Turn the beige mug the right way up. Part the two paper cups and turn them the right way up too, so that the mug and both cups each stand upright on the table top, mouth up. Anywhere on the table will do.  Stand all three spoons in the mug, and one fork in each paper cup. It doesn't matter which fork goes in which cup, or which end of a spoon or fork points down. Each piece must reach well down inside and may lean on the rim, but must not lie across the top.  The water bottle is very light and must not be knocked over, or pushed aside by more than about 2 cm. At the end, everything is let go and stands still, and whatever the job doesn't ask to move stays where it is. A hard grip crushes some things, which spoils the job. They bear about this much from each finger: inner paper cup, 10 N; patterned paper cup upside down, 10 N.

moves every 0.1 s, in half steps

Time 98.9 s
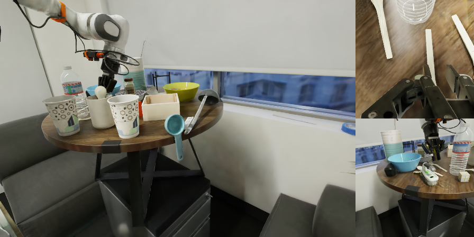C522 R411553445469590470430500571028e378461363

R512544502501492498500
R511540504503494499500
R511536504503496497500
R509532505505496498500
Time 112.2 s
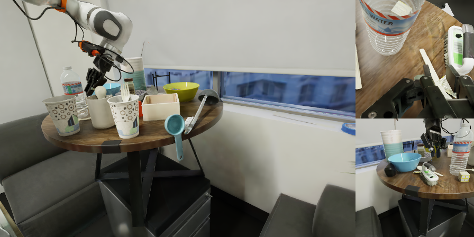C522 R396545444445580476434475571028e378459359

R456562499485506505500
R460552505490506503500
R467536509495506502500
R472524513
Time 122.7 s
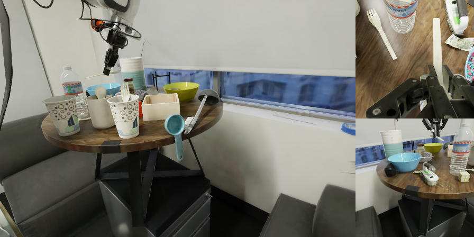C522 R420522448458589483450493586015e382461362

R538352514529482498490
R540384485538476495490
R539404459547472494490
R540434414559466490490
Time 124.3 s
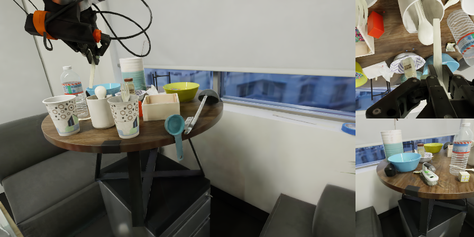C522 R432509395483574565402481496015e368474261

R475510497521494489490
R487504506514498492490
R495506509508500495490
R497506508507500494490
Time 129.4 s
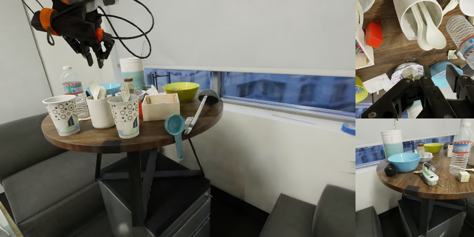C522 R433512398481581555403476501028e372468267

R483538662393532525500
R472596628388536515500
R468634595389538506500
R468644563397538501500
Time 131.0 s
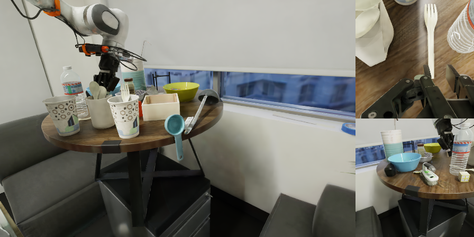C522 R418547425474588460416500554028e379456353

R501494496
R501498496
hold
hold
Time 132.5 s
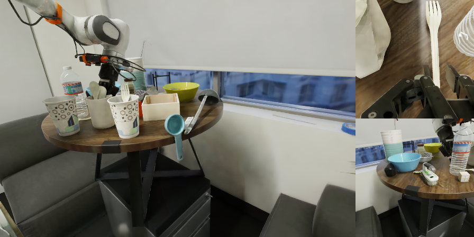C522 R417556422473587459417500556028e379456353

R500536506505496498500
R500532506505496498500
R500530506505496498500
R500528506504496499500
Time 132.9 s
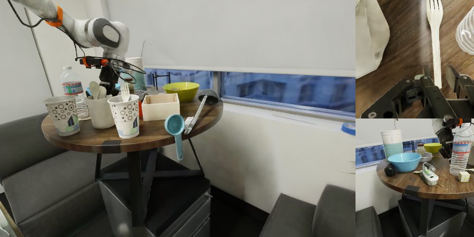C522 R417558422473587459417501556028e379456353

R500526506504496499500
R500522506504496499500
R500520506505496498500
R502520507505496498500
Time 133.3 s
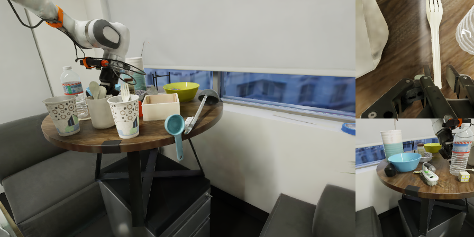C522 R417559422473587460417500556028e379456354

R500518506505496498500
R499516504
R499510502
R500504500
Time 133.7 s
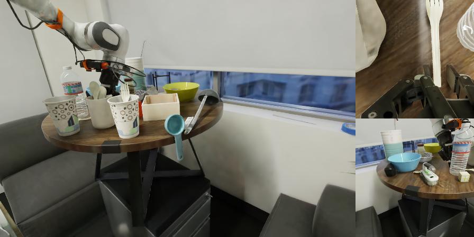C522 R417561423474588461417500556028e379456354

hold
hold
hold
R501502498500498500472
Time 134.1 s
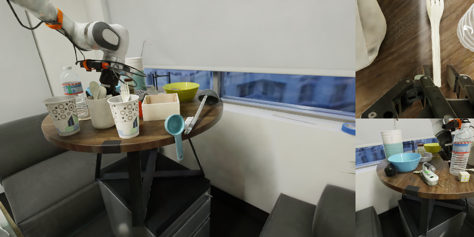C522 R417561423474588461417500555028e379456354

R501500498500498500472
R501498498500500500475
R499498497498500499485
R509480505498500499491
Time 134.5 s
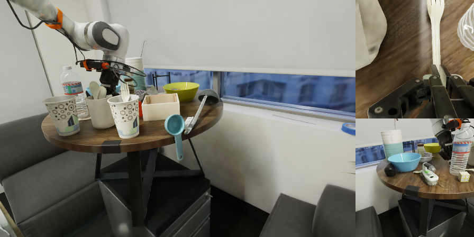C522 R417560423474588461416500555009e379456354

R518464515498500499491
R540430536500498500491
R563398555501498503491
R561360548516486510491
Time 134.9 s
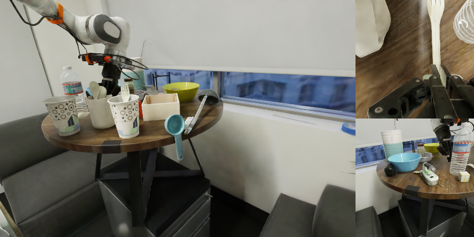C522 R421553428475590464415498553009e379456353

R550338537532474516491
R527322518547460523491
R508308501558454528491
R495298485566450530491
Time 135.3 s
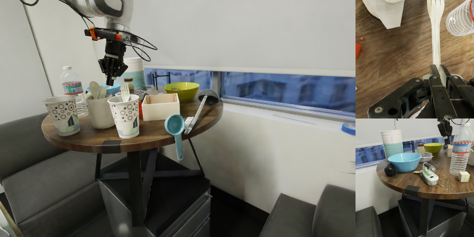C522 R426531434473594482408480533009e381454347

R489296477569448532491
R479316458571446528491
R471338445570446524491
R454380417573446516491
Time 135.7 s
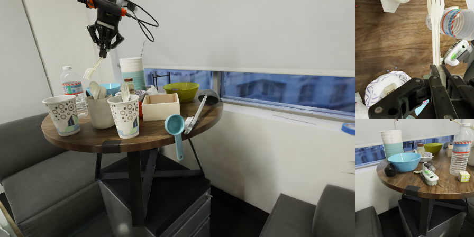C522 R425505431463593508407463497009e380450329

R437414392574446512491
R420450364578448507491
R406474344584450503491
R398488337584454499491e431586217
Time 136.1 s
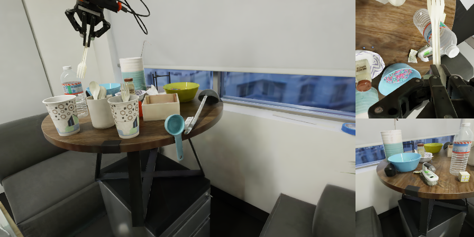C522 R420496417457586527412467465009e377450305

R395496338582458496491e422616229
R403498358575466493491
R414498381565472490491
R432496413552480491491
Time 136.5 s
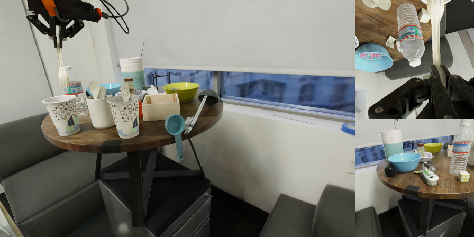C522 R407496395452573548422489439009e367466270

R449496437539486493491
R469496461525492496491
R486496480515496499491
R497496490509498499491
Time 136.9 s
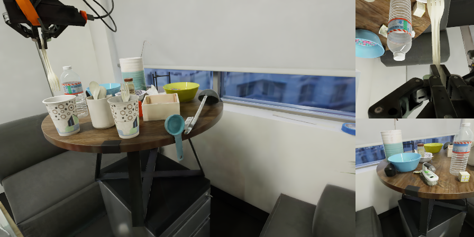C522 R401496389451568555425499434009e363476259

R504494495
R507492494
R507490494
R507490494
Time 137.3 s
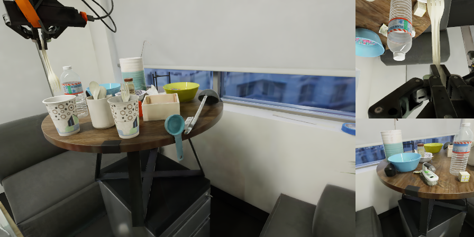C522 R401496389451567556425500434009e363476259

R505490493
R504492495
R501494496
R501496498
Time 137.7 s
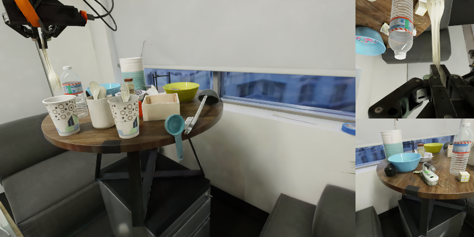C522 R402496388452567557424501435009e362477258

hold
hold
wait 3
R498522499
R498544499
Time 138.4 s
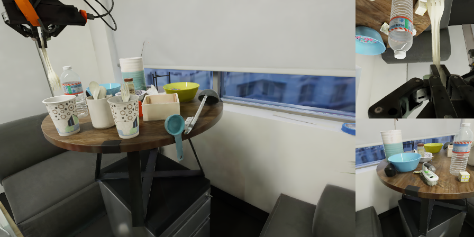C522 R402496388451566557425501434009e362477258

R500582500
R500616500
R503632503
R505636504
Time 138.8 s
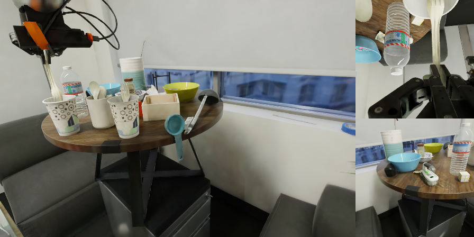C522 R401508388448566555426498433009e361477258

R502618505499504496491
R503600503500504494491
R503578503500504494491
R505566504500504494491
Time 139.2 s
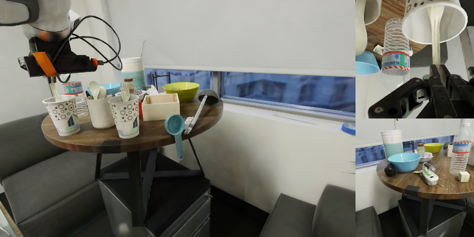C522 R401520388448565555426498433009e360478258

R505548504500504494519
R508536503500504494519
R508526503500504494518
R508522503501504492509
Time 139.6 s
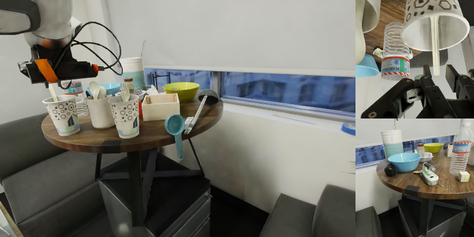C522 R401523388448565555426498433028e360478258

R508522503501504492500
R508522503500502494500
R504518501
R502510501
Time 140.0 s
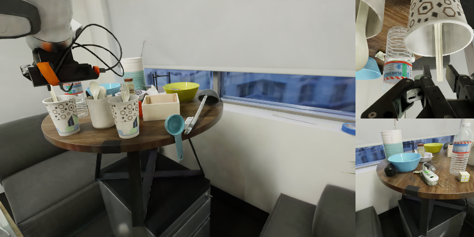C522 R402526388450567555425499434028e360478258

hold
hold
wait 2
R503480492
R509462488
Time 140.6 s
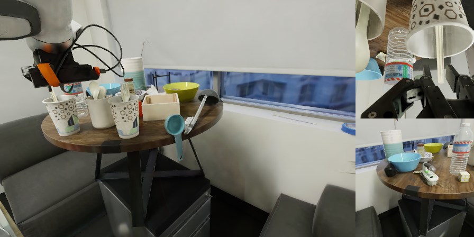C522 R402526388451567556425500434028e360478257

R517426476
R525392467
R525370460496500501540
R523360461493500502540
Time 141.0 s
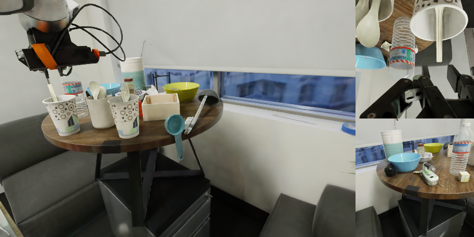C522 R406513385452565558425503434036e359480256

R515374469493500502540
R511388476492498504540
R503414486492498505539
R496432492492496505530
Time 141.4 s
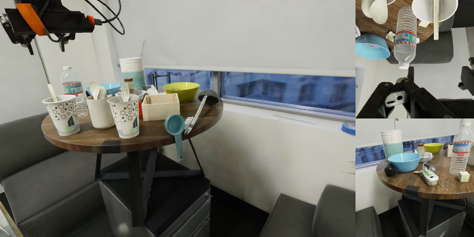C522 R409500381454566559424505435067e359480256

R492454499492496505521
R490470503489496507512
R490480505489496507500
R490484505489496507500
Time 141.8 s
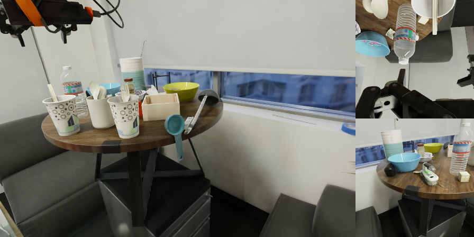C522 R410496380453566559424505435088e360479256

R491486507492498505500
R492486505492498505500
R493486506492498504500
R495488507494498504500
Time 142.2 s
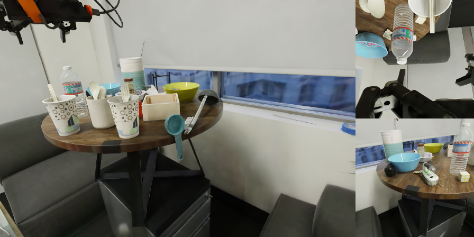C522 R409495380452567557425501434088e361478257

R498492506
hold
hold
hold
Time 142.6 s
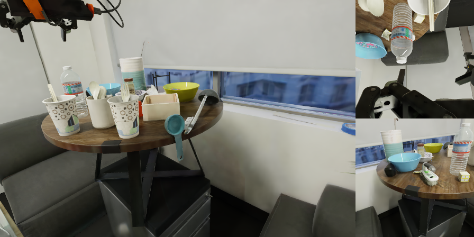C522 R409494381451567555425499434088e362476259

R498500495
R498500495
R498500495
R498500495
R498500495
R497502497
R499502497
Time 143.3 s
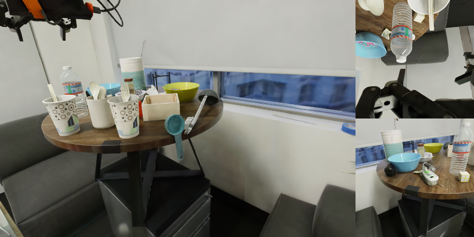C522 R409494381451567556425500434088e362476259

R499504497
R498506499
R498506499
R499506502
R499504502
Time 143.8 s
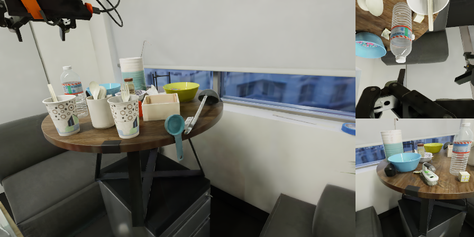C522 R408494380451567556425500434088e362476259

hold
hold
hold
hold
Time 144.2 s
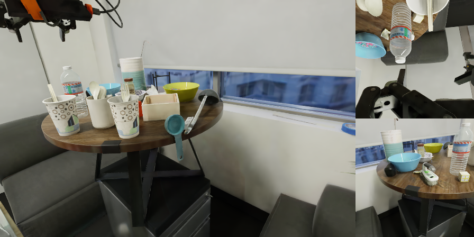C522 R408494380451567555425499434088e362476259

hold
hold
hold
hold
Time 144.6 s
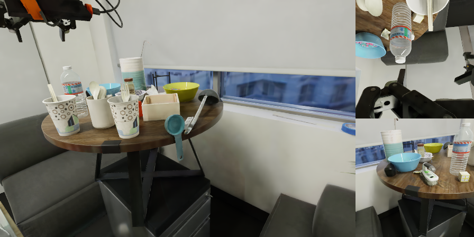C522 R408494380451567555425499434088e362477258

hold
hold
hold
hold
